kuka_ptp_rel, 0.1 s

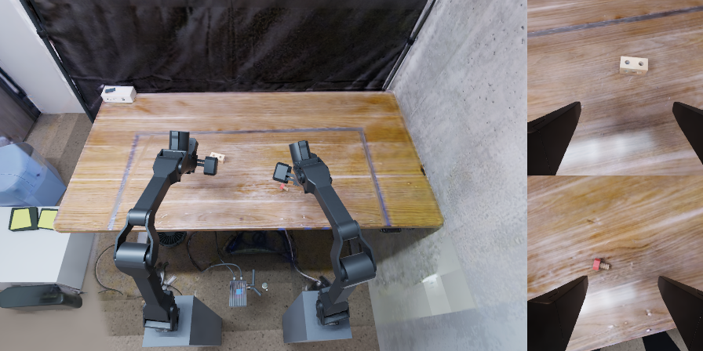R joints 13 98 82 -48 10 29, 410 -186 155, 47 -6 -88, -29 -95 -9, 67. L joints -7 107 89 -33 2 3, 495 180 155, 61 -12 -78, -19 -98 0, 86. Camera -82 -25 980, 53 -4 -85, -4 -100 2

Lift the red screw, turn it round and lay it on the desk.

R: PTP_REL {A1 0.36, A2 0.88, A3 0.49, A4 -0.35, A5 0.35, A6 0.87}
R: GRIP(69.3)
L: PTP_REL {A1 -0.27, A2 1.49, A3 1.44, A4 -0.34, A5 -0.26, A6 -0.15}
L: GRIP(86.0)
